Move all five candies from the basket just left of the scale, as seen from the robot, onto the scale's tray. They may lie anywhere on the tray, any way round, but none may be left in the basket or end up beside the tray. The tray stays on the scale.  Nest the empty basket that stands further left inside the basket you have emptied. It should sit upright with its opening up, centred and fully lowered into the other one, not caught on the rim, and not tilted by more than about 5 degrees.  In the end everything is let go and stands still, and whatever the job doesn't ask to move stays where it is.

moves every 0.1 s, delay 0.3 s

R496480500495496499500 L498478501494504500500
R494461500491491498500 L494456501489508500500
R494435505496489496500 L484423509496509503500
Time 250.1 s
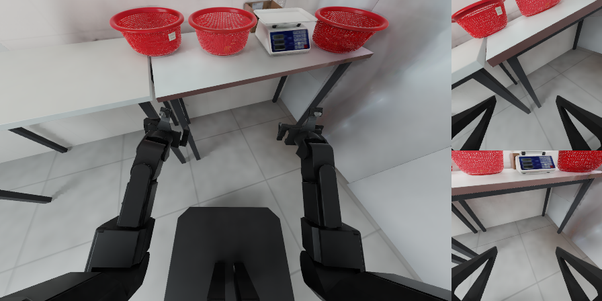C560 R568596337503537593600501497099e577606221 L449595336500538593594531488100e426603223

R495434504496490495500 L482421509496508504500
R486442502494489496500 L484432506493508503500
R482446502494489496500 L482435507493509502500
R478449504494489496500 L475439509493508503493e446444545
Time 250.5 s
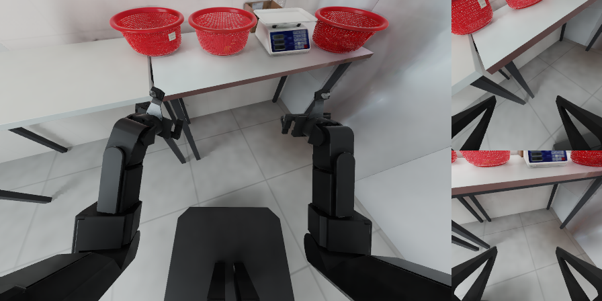C560 R567586337495550586600500505099e582605230 L450586336511554583593524472100e419599233

R476454504493489496500e595416568 L472447511490507503493e426417533
R476458502492487492500 L467458511486507506488
R481462500491488486500 L463459512486507507492
R467462501491487491500e527391560 L465458514486507503488e458406509
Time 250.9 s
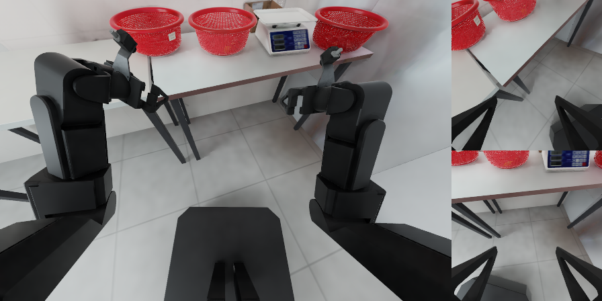C560 R556564338480562576597504522099e593591257 L446558338527565570586517451094e401580255

R465466501491487493500 L461459515486506504492e468405504
R472467504491490494500 L455458516486504504487
R473468507490492495500e487428530 L458458517485504502491
R483479507495496496500e490456518 L470477513491500502500e496441499
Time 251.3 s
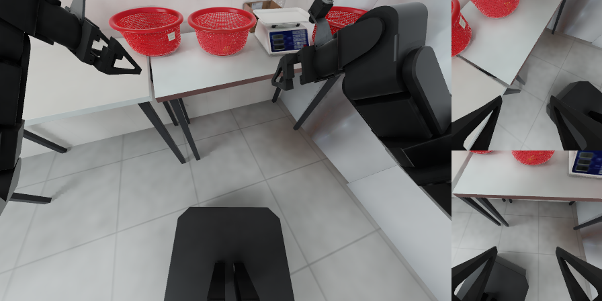C560 R541550338473574562592500540099e617550283 L437542341536579550574508433078e378546263

R495491506 L475494509497493503500
R501508500 L488508500497496500500
R501507500 L494505500
R501505501 L493503500
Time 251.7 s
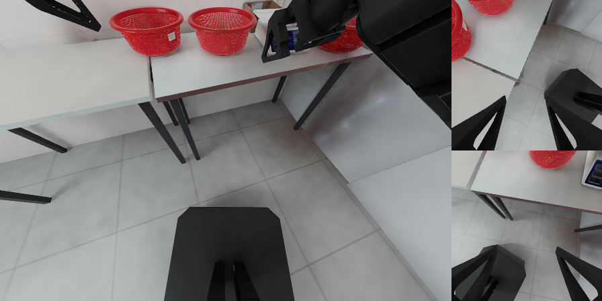C560 R534536339472580553587498549099e615524293 L428525345537585536568502426066e375515264

R501505501 L493503500
R500504500 L494502500
L496501500
L498501500
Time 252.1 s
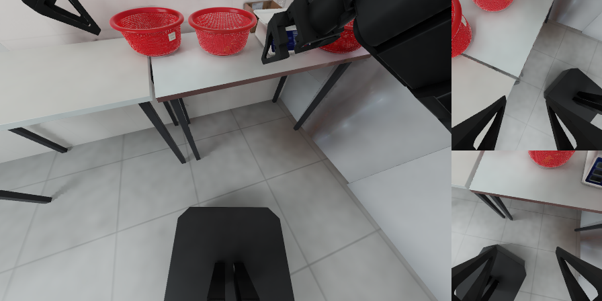C560 R534537339472581552587499549099e615525293 L427527345537586535568501427066e375515263

hold
B504498502
B509496504
B514495506
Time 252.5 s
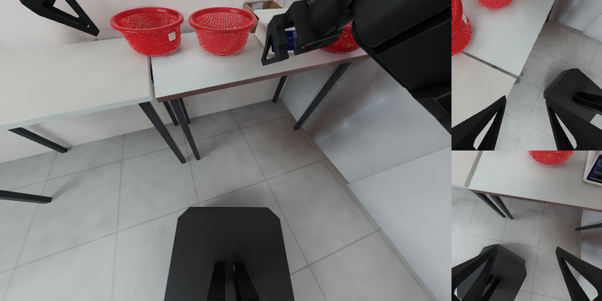C560 R534538339472581551588499548099e615525293 L426527345536586535569500428066e375515263

B517493506
B519492506
B519492506
B519491506
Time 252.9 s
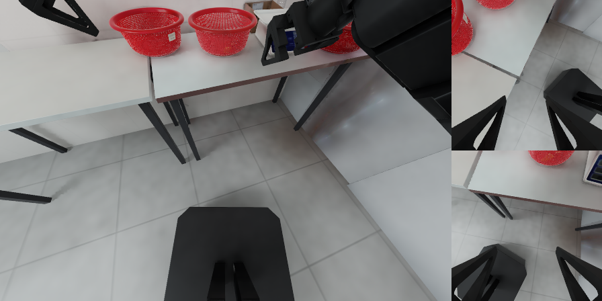C560 R533540340472581551588499548099e614527294 L424529346536586535570500428066e373517264

B519491507
B519491507
B519492507
B519492506
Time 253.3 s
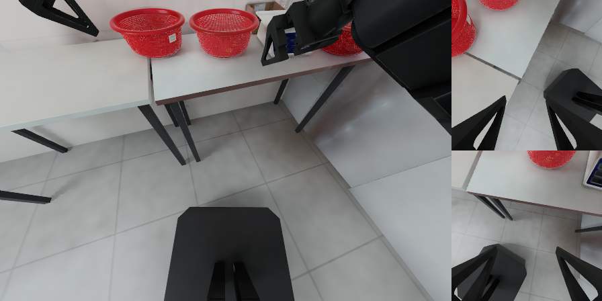C560 R533539341472581551587499549099e614526296 L425528346536586536570500429066e374515263

B519492506
B519492506
B519491506
B519491507
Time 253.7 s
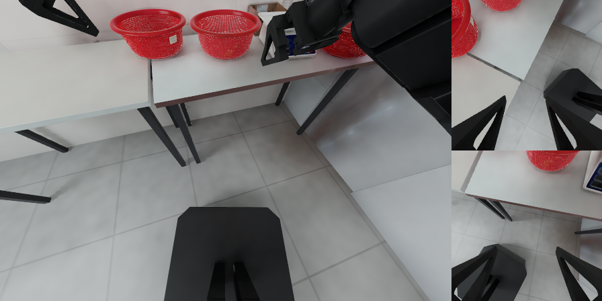C560 R535537339471581551587499550099e616525294 L426527342536586536571500429066e376514260

B519491507
B519491507
B519492507
B519492506
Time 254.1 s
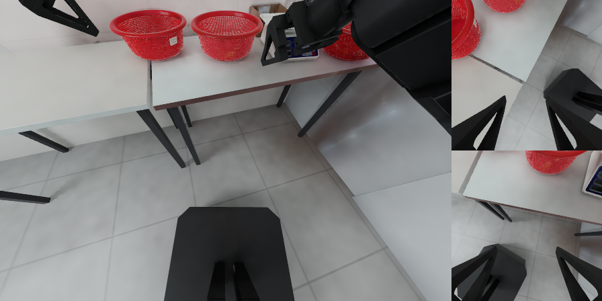C560 R533541338473581551588499548099e614528292 L425530344536586535569500428066e374517263

B519492506
B518492507
B518491507
B518491507
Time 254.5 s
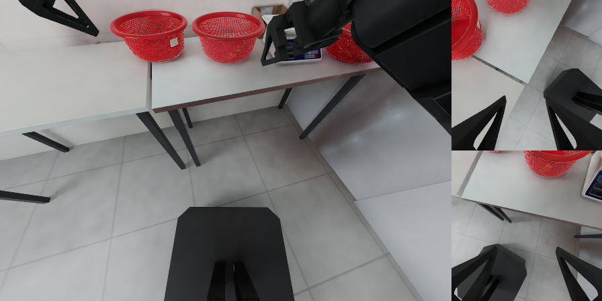C559 R533544338472581551587499549099e614531292 L425533344536586535570500428066e374521262

B519491506
B519491506
B519492506
B519492507
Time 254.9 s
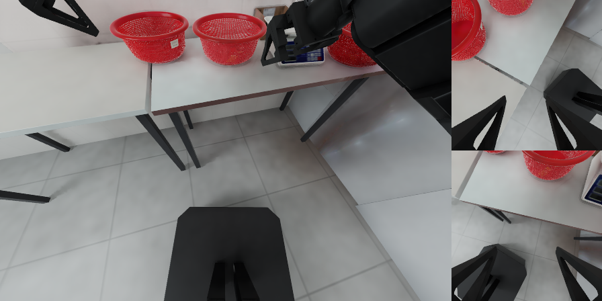C560 R535539340472581551587499549099e616526293 L427528345536586535570500428066e376516263

B519492507
B519491507
B519491506
B519491506
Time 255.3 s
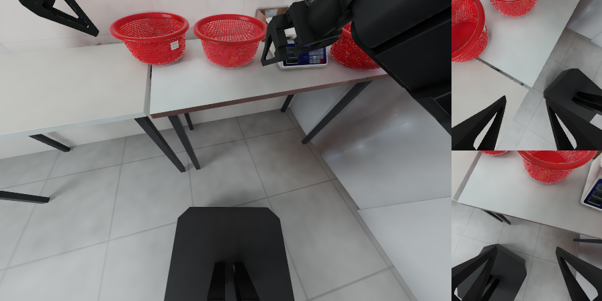C561 R533540338473581552588499547099e613528290 L425530345537586535568500427066e372517264

B519491506
B519492507
B519492507
B519492507
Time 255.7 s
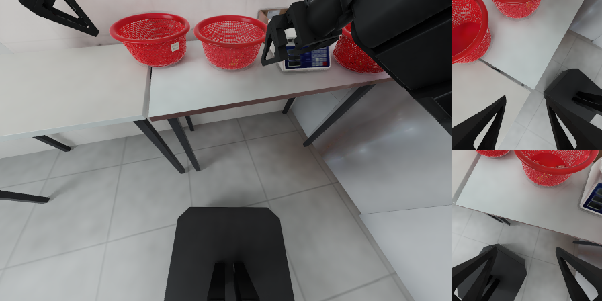C560 R533540339472581551588499548099e614527293 L425529345536586535569500428066e373517263

B519491507
B519491506
B519491506
B519491506
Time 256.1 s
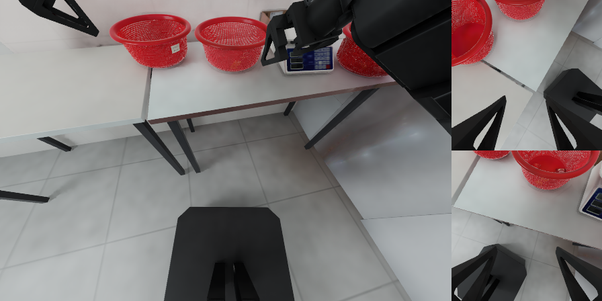C560 R534539340473581551588499548099e614526293 L426528346537586535569500428066e374516264

B519492506
B518492507
B518492507
B518491507
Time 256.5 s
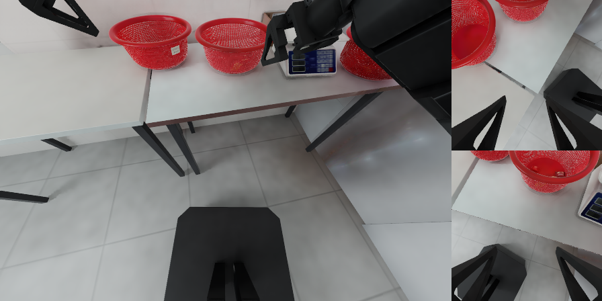C560 R533541339472581551587499549099e614528293 L425530344536586535570500428066e374517262

B519491507
B519491506
B519491506
B519492506
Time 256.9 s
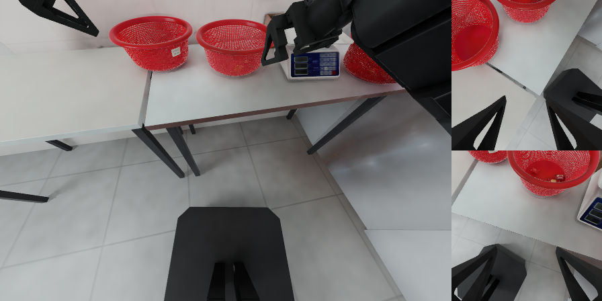C561 R534541337472581551587499549099e615528291 L426530342536586536570500428066e375517260

B519492506
B519492507
B519491507
B519491507
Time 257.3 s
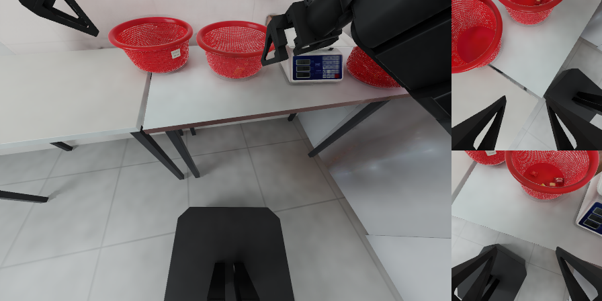C561 R533539341472581551587499549099e615526295 L425528346536586536570500428066e374516264

B519491507
B518491506
B518491506
B518492506
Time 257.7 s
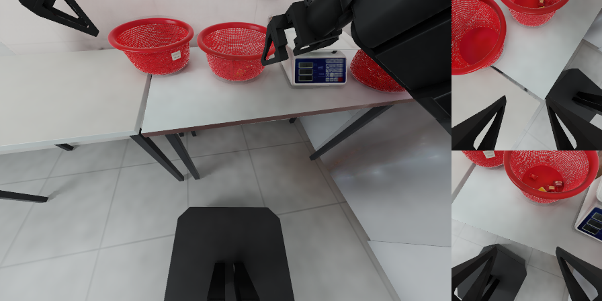C561 R532540339472581551587499548099e613527293 L424529345536586535570500428066e373517263

B519492506
B519492507
B519491507
B519491507
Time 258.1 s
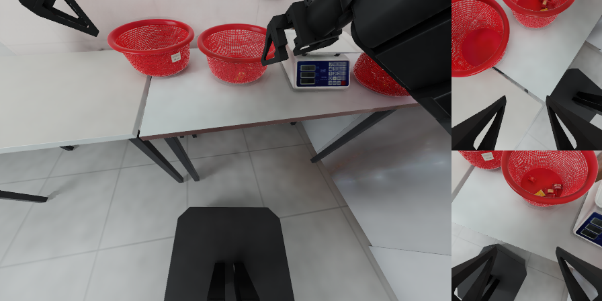C561 R540541338472581551588499548099e621528291 L432530344536586535569500428066e380518262

B519491507
B519491506
B519491506
B519492506
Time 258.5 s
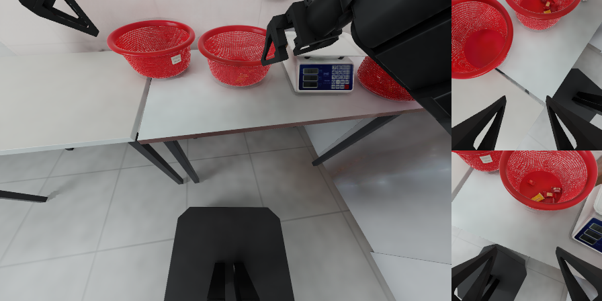C561 R535540337473581552588499547099e615527289 L427529344537586535569500427066e374517262

B518492506
B518492507
B518491507
B518491507
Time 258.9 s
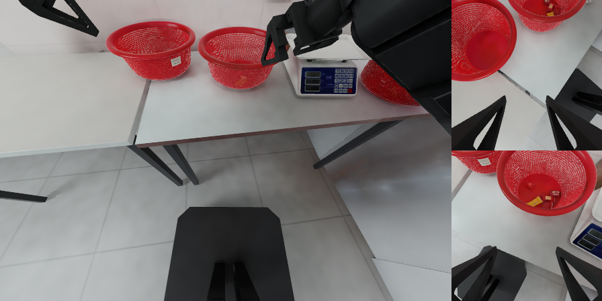C561 R532540341472581551588499548099e613527294 L424529346536586535570500428066e373516264

B519491507
B519491506
B519491506
B519491506
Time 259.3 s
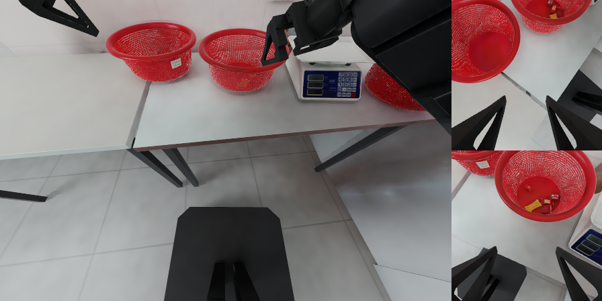C560 R533539337472581551587499548099e614526291 L425528343536586535570500428066e374516261

B519492506
B519492507
B519492507
B519491507
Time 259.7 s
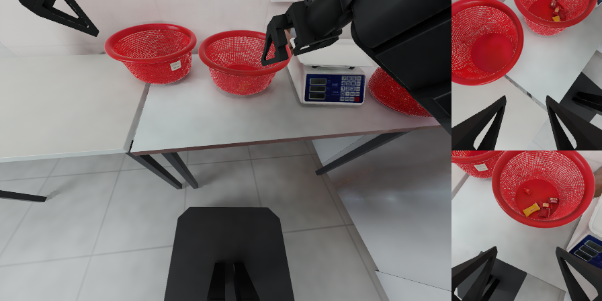C560 R532543338473581551588499548099e613530291 L424532344537586535569500428066e373519263

B518491507
B518491506
B518491506
B518491506
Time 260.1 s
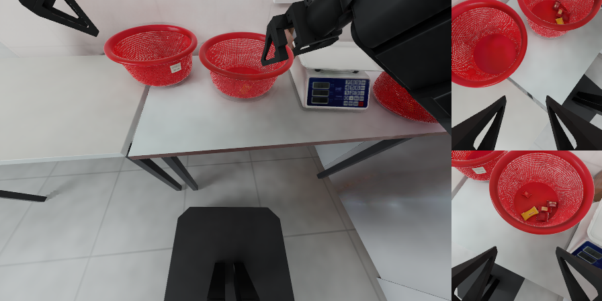C561 R532540337473581551588499548099e612527290 L423529344537586535569500428066e372517262

B519491506
B519492507
B519492507
B519492506
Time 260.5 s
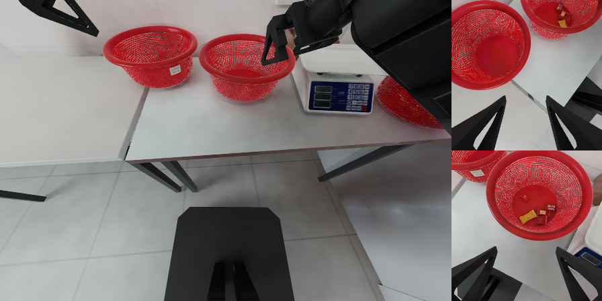C561 R531539337473581552588499547099e612526290 L423528344537586535569500427066e371516263

B519491506
B519491506
B518491507
B518491507
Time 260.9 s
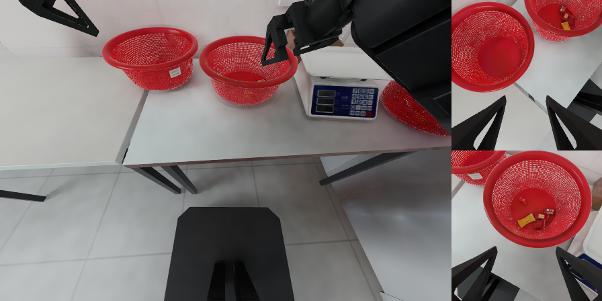C561 R534540338472581551588499548099e614528291 L425530344536586535569500428066e374517262

B518491507
B518491507
B519491506
B519492506
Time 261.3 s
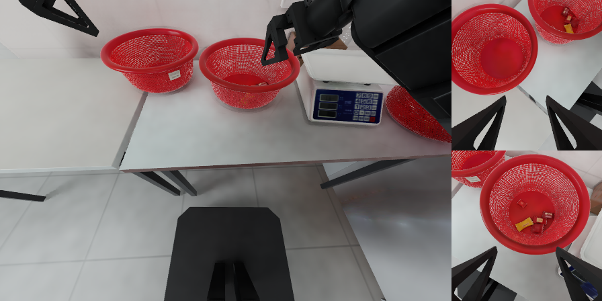C560 R533539341471581551587499550099e615526297 L425528345536586536571500429066e375516262

B519492506
B519492506
B519491507
B518491507
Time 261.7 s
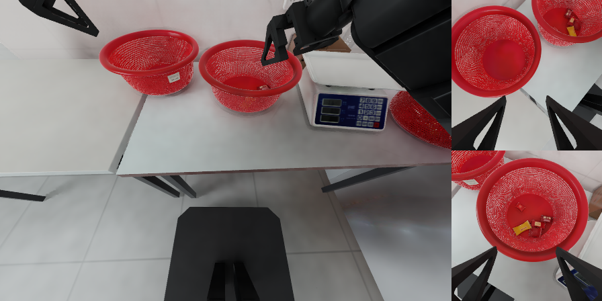C560 R534538340472581551588499548099e615526293 L426528345536586535569500428066e374515263

B518491507
B518491507
B518491506
B519491506
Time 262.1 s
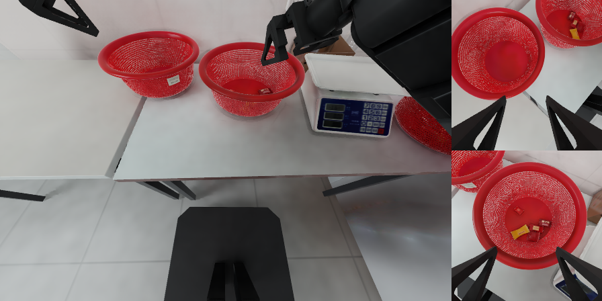C560 R534538340473581551588499548099e615525293 L426527346537586535569500428066e374515264

B519491506
B519492507
B519492507
B519492507
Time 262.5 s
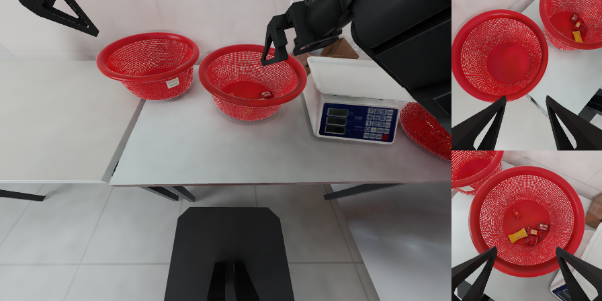C560 R534541340471581551587499550099e615529296 L425531344536586536571500430066e376518261

B518491506
B518491506
B514493504
B509495503
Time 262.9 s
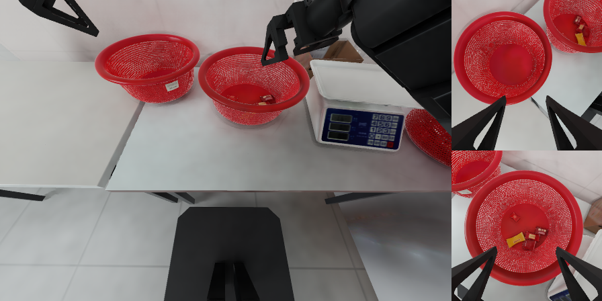C560 R534539341473581552588499547099e615527293 L426529348537586535569500427066e374516266

B505497501
hold
hold
hold
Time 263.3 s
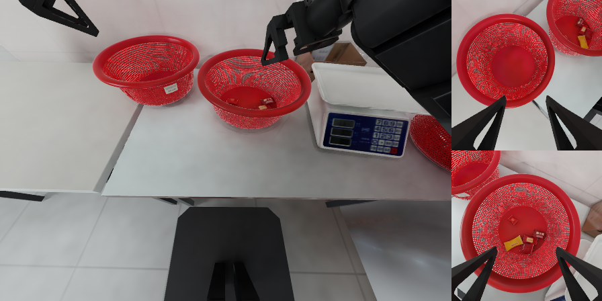C561 R532539338472581551587499549099e613526293 L424528343536586536570500429066e373515260

hold
R493508503499492499493
R486517507498484498493
R485522512497485498489
R484520513497485498492e496490505
R483519512497484498488e495482506
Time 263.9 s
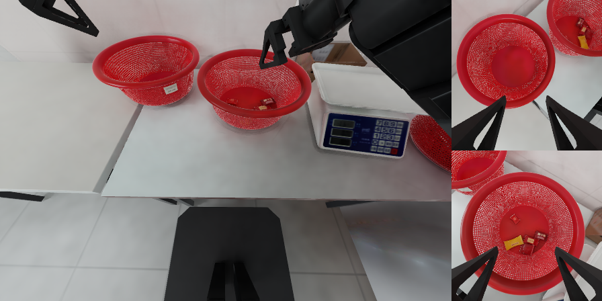C561 R530541338469582547581498558094e613526293 L424528343536586536570500429066e373515260

R490519515499485494492
R489519517498486496488
R483521514497484497492
R483521514497484497488e481490514
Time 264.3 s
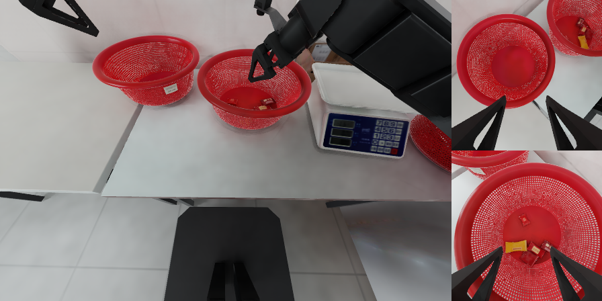C561 R522550341460585535563498578078e611526294 L424528343536586536570500429066e373515260

R485521515497485497492e480487514
R488518517498485495488
R486515515498486497493
R491510511498493498500
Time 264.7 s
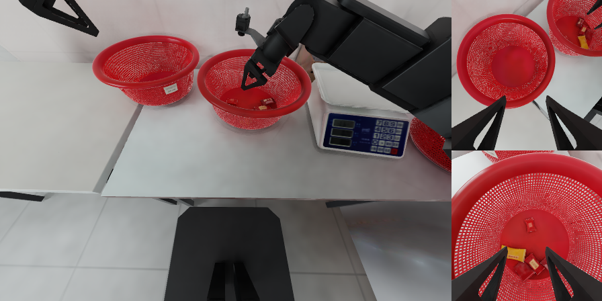C561 R515558344456587522542499591064e606525298 L424528343536586536570500429066e373515260

R494507510499499499500
R494507509500499499500e490492506
R491508507e488492506
R493506506501498498500
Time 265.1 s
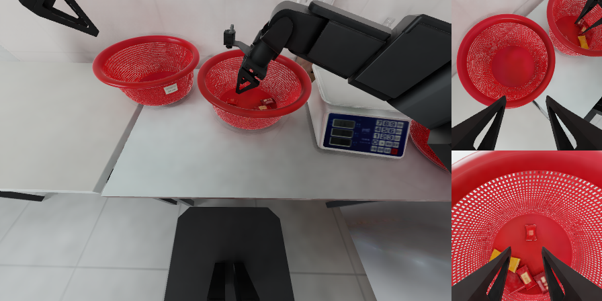C561 R510566348458590510523500597052e598524303 L424528342536586536570500429066e373515260

R494502505
R495503505
R495504505
R495505504500499499500
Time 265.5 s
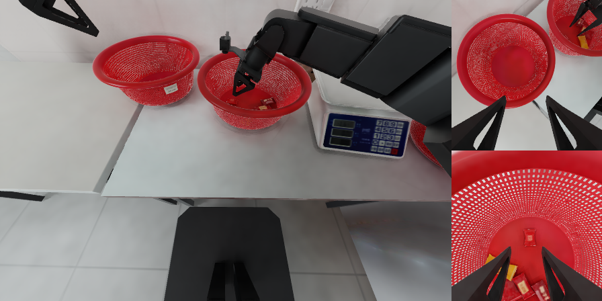C561 R508569349458590509521501598052e594523305 L424528343536586536570500429066e373515260

R495505504500498499500
R496504503
R499502503
hold
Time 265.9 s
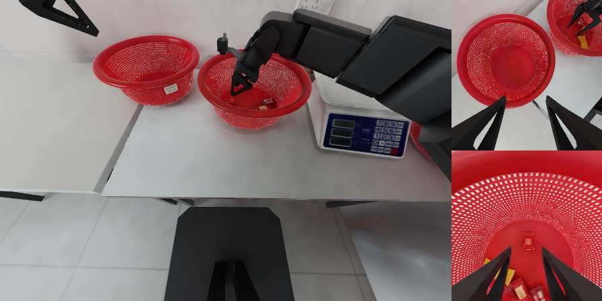C561 R506570351458590508520500598052e592523306 L424528343536586536570500429066e373515260

hold
hold
hold
hold
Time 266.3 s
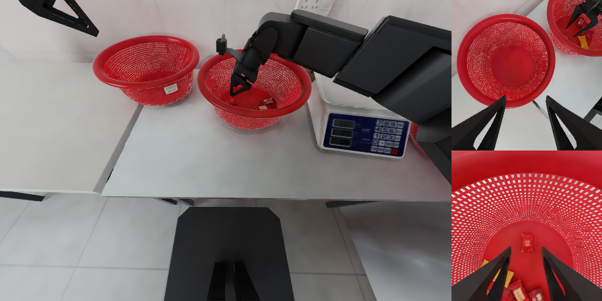C561 R506571351458590508520500598052e591523306 L424528343536586536570500429066e373515260

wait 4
R499513501
R499527502500499500500
R500531499
R501526498
R501514500
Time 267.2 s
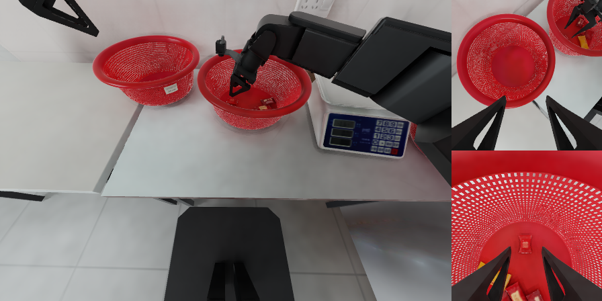C561 R505573352458590510519498598052e591524306 L424528343536586536570500429066e373515260

R500510500
R500510499
R500511498
R501505498
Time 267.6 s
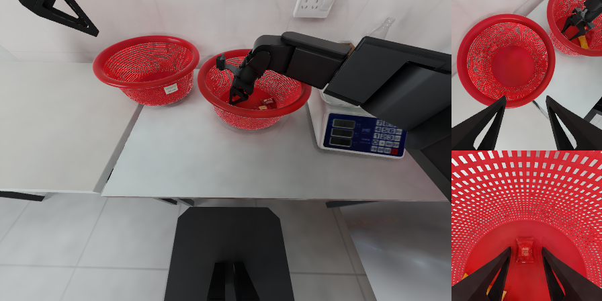C561 R505582352458590509519499598052e590528306 L424528343536586536570500429066e373515260

R501501498
R501501498499500500460
R500501498500500500460
R501501499500500500463
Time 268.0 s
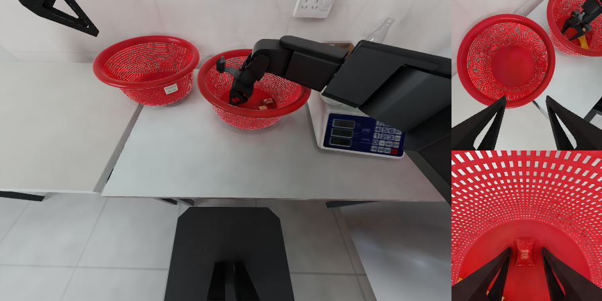C561 R505583352458590509519499598052e589529306 L424528343536586536570500429066e373515260

R500501498499500500479
R501501498499500500482
R500501498500500500482
R500501499500500500482
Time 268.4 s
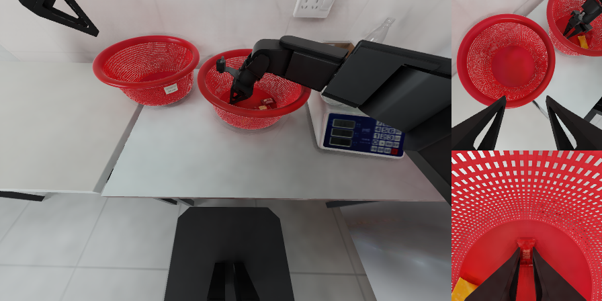C561 R505584352458590509518499598019e589529306 L424528343536586536570500429066e373515260

R504484498
R508468498
R524456496e527485490
R542450496503501501490e541481482
R551452494502502503490
R550454493503501501490
